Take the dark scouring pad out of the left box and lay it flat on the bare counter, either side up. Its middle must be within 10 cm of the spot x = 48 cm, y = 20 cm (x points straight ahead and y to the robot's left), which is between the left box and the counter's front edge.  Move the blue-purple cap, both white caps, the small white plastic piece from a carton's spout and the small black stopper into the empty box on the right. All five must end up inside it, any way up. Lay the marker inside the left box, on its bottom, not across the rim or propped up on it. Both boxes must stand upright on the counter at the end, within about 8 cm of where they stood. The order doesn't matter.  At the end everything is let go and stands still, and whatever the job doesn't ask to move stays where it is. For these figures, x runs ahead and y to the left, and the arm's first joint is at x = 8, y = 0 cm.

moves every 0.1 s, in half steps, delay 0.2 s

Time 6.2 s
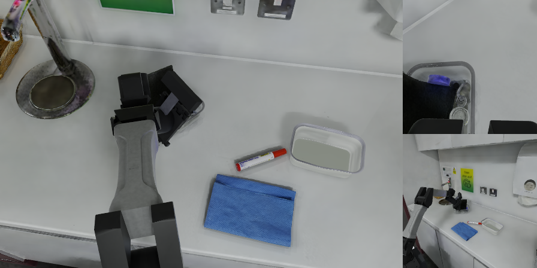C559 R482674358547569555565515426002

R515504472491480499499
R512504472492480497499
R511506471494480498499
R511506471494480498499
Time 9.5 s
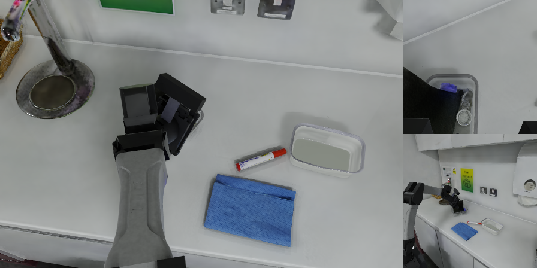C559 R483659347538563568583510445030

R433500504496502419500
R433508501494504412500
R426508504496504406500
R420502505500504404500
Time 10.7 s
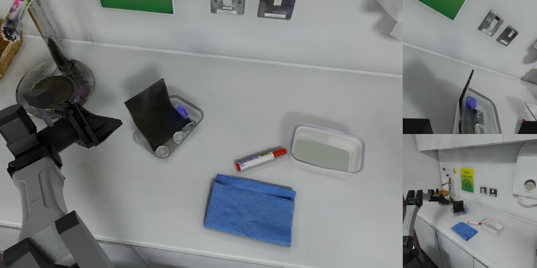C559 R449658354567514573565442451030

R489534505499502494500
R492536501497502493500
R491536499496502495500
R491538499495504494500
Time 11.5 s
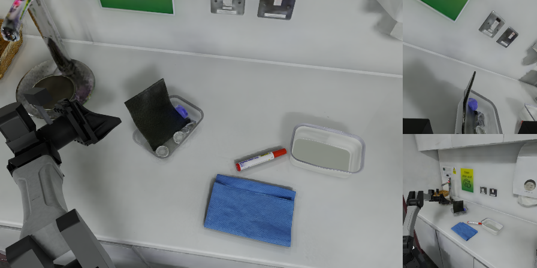C559 R448659356568513572564441451030

R497512498
R496498499
R496492499
R494492501
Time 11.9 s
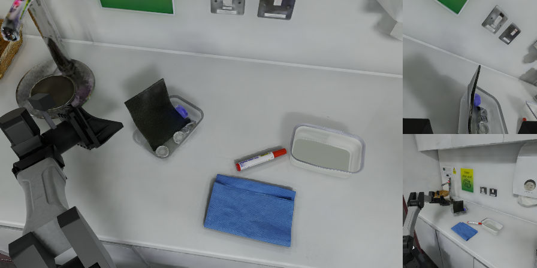C559 R449664355569513571562438451030

R494492501
R496492502
R497494500
R497496500
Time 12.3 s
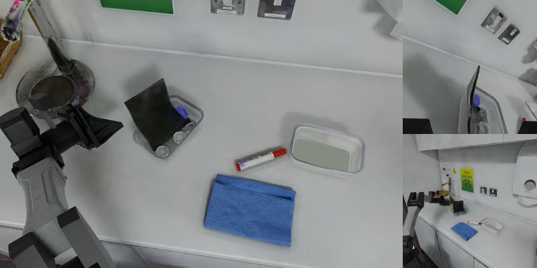C559 R449663355569513571562439451030

R497496500
R497496500
R500496500
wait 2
R516506509
R532514518502502501500
R550528526497502500500
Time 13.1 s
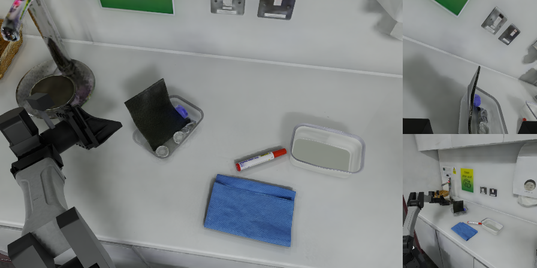C559 R448663356569512572563440450030

R567546530492502497500
R573552532489502495500
R567556530484500491500
R547560521481498489500
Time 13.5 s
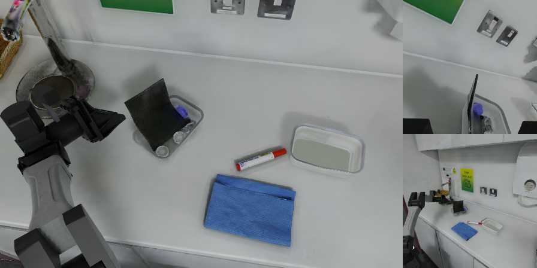C559 R452661360569510572565448445030

R531556515483496490500
R520546509486496492500
R517534507489496495500
R518530506491498496500
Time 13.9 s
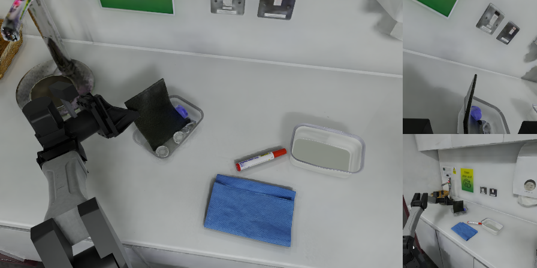C559 R457664363569511571564445446030

R518530503491500496500
R518530503491500496500
R519530504491500496500
R518528503491500496500
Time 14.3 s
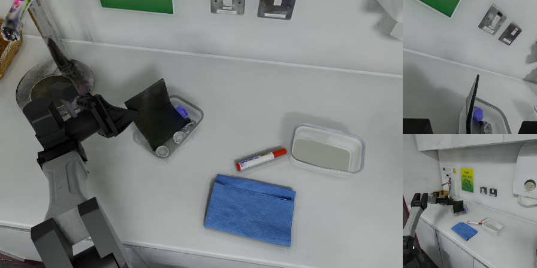C559 R457665364569511572564445447030

R512522501492500497500
R504514498
R497504498
R497500498
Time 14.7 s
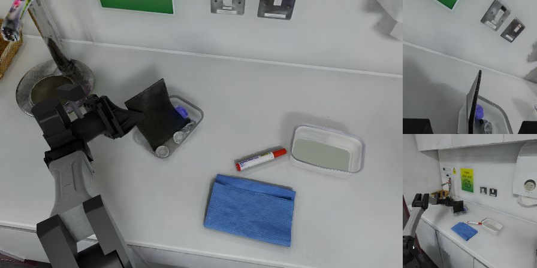C559 R460668364569513571563442449030

hold
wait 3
R498500499500500500470
R498500499500500500470
R498500499500500500486
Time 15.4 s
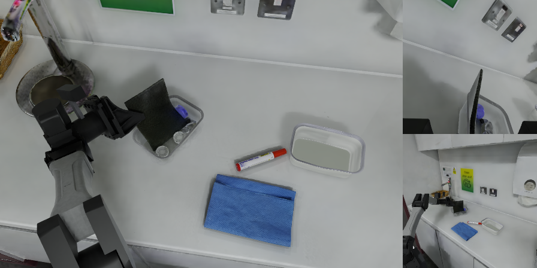C559 R460668364569513571563441449022

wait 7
R497486500503500502496
R497470500505500503496
R496444499509500504496
R494418501514498508496
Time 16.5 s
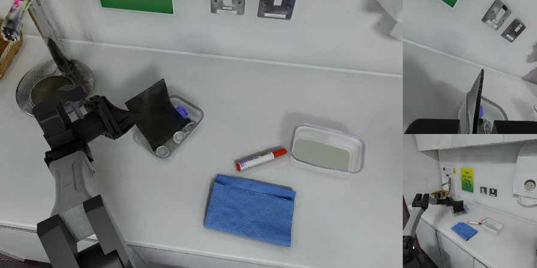C559 R460668364569513571563440450005

R495378497519498511496
R495340494524498512496
R495318487525498513496
R496316478525498510496
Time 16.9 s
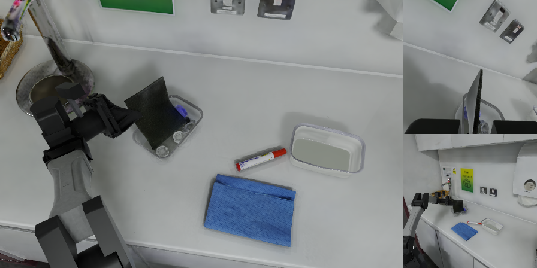C559 R460664364569513571564442449004

R484358457507490497496
R473404434487482484496
R462458409466474466496
R456488395452466454496
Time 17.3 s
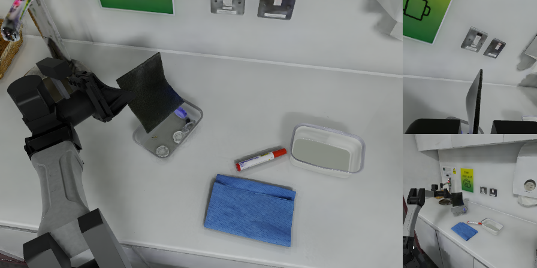C559 R460642361567510574567450446004

R465498384448462446496
R476494382448460441496
R489488381452460439496
R495486383455460439496
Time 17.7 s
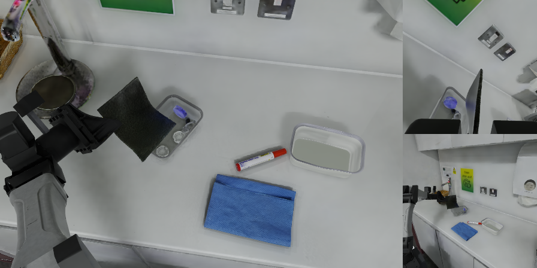C559 R453647343556517581560424475004

R503498392460460442496
R506512401463462445496
R509528425471468455496
R505538445477474464496
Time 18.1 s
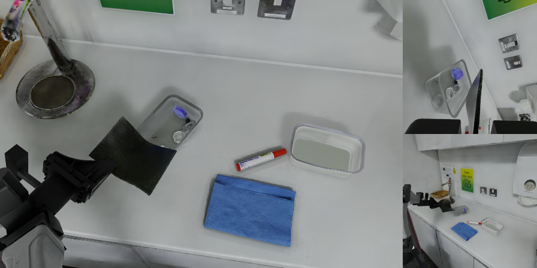C559 R453653323544524586536407508004

R500550468487482476496
R497560483496488485496
R495568494496492488496
R499580494492494484496
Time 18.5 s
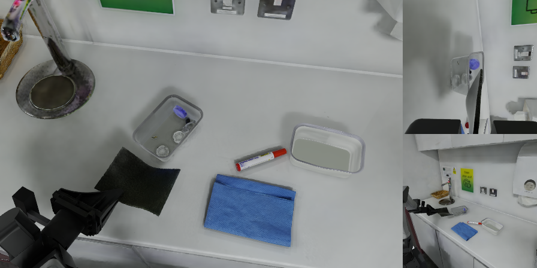C559 R455663313538528588520404521004

R498558496494496488496
R496536499499496492496
R494514501499496494496
R494506501499496494496
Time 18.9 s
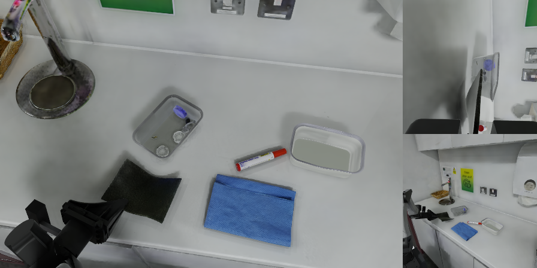C559 R456675313537529588517404524004

R496500499499498494496
R496500499499498494496
R496500499499498494532
R496500499499498494532
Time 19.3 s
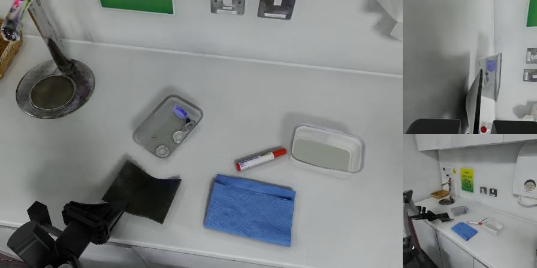C559 R455677313537528589517404523004

R496498499499498494526
R494496501499498494500
R494494501499498494500
R494496501
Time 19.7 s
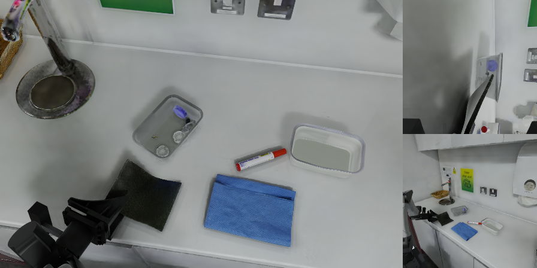C559 R455678313537529588517404524038

R497494500
R499496502
R499496502
R499496502
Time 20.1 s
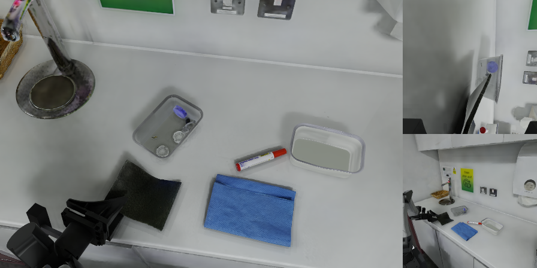C559 R455678312536529589514404525036

R499496502
R499496502
R499496502
R499496502
R498496503
R498498503498500503500
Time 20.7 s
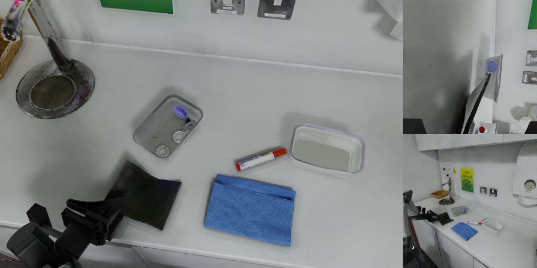C559 R455677312537528589514404525036

R497500500495500504500
R498502499486500510500
R496502499478500517500
R488496499468500531500
R481492499459502544500
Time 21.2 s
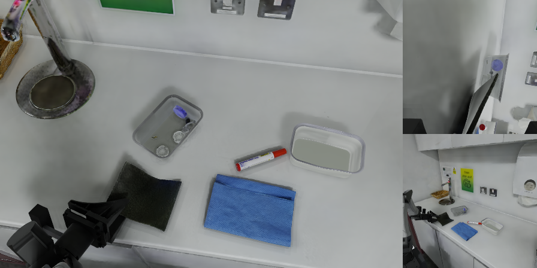C559 R456679311539534585509406534036

R474488491451506556500
R467488481446510562500
R466456483454510558500
R465424487463508552500
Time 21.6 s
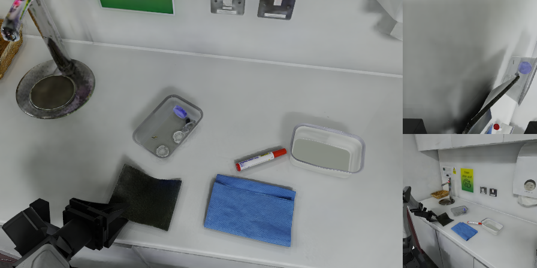C559 R456679308537561570515422561036

R471410506482514546500
R475412521496520544500
R485440538508538545484
R494464547515552545484
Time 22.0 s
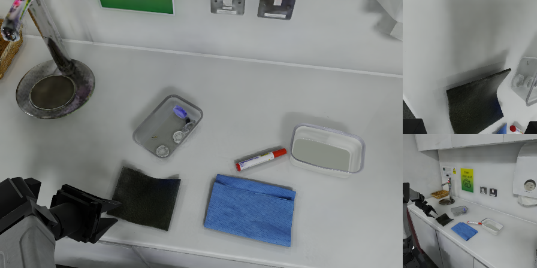C559 R452669306528580553531440574036

R499480560522566548500
R502500563521574547506
R508508565520576548500
R507506569523578551500
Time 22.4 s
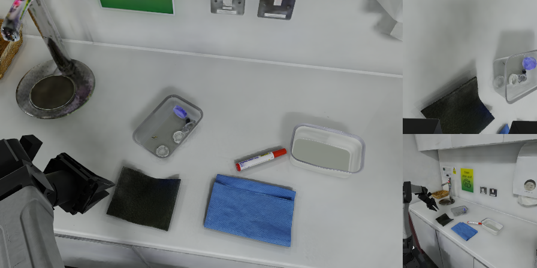C559 R450660316524580556559443557021

R511500571525578552500
R511498574527580551500
R517500576527578551500
R519502577527578551500
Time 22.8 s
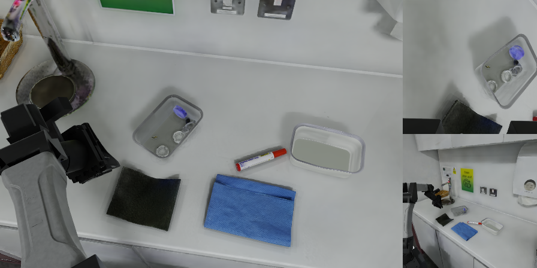C559 R451659328527578557586454522020

R529504577528578550500
R535502579530578551500
R550508575528576547500
R564514572526574543500
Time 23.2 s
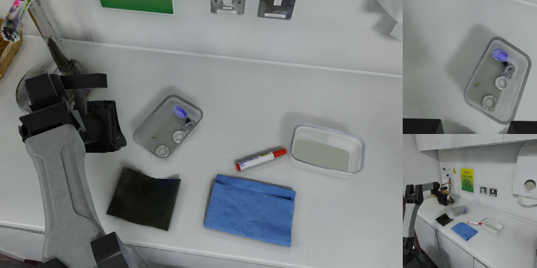C559 R454658341531575558595475481020

R577528554515562530500
R584540537506548519500
R574540521499534512500
R562536510497524505500
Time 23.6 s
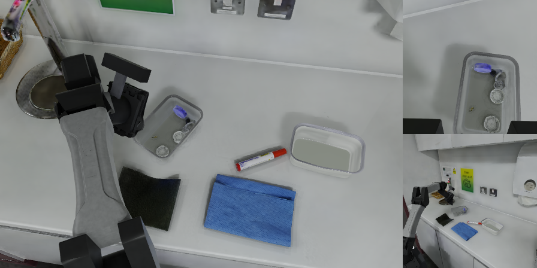C559 R463660352537574556585496448020

R543522506498516503500
R530514502498510503500
R522508501499508504500
R519508501499508502500
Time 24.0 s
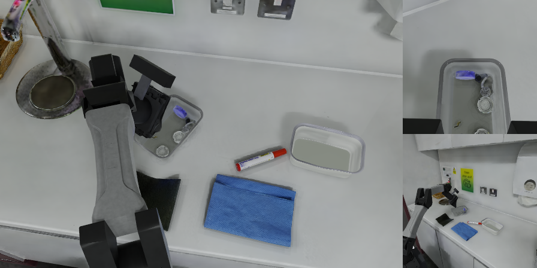C559 R471665354541576551579497439020

R517508500499506502500
R517508500499506502500
R516508499499506502500
R516508499499506502500
R514508500
R510508500
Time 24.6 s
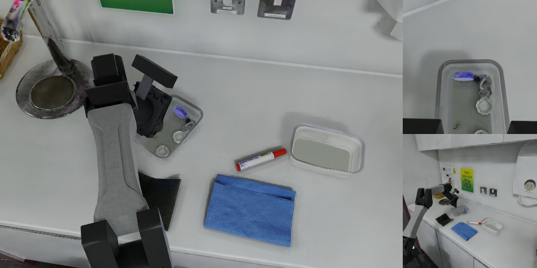C559 R472665354541576550579498438020

R504508498
R500506497
R498504496
R498504496
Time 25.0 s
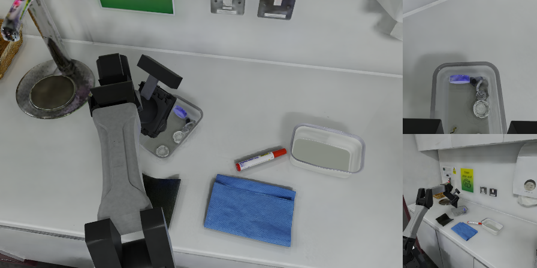C559 R474665355542576550577498436020

R500504497
R500504497
R498504496
R498504496
R500504497
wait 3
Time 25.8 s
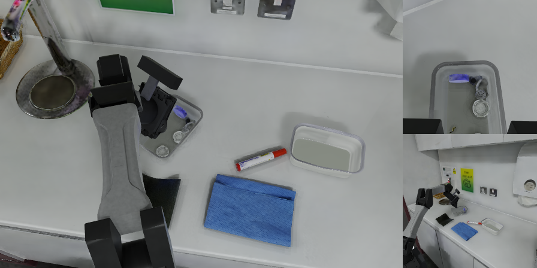C559 R474666354542576549577498436020

R525508510499502502500
R553516523499506502500
R551538531
R537554538502500501500
R510550534504494501500
R497544522502490501500
R494546508497492500500
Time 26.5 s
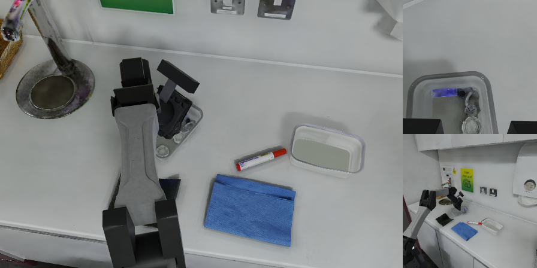C559 R482674358544576547574498433020

R494552505496492499500
R493546503496494499500
R494536501496494499500
R494518501
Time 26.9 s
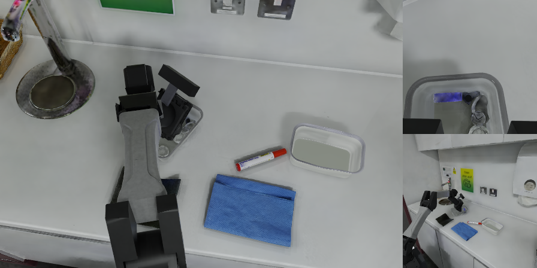C559 R482680361543576549575499434020

R495508504
R495504504
R492504504
R492504504
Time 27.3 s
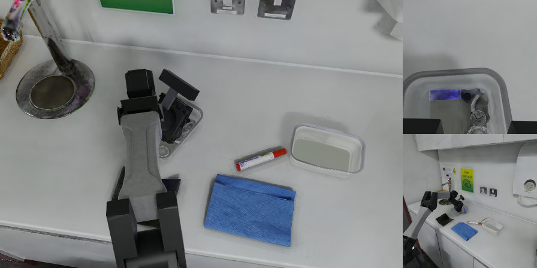C559 R482683360543577548576498435020

R494504505
R495504504
R496504502
hold
R500496503
hold
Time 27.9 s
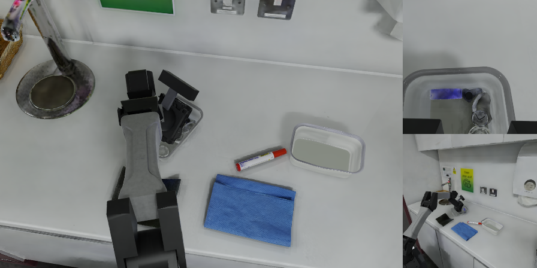C559 R482684360542577548577498436020

hold
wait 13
R499498502502500501480
R499498502502500501480
R499498502500500500494
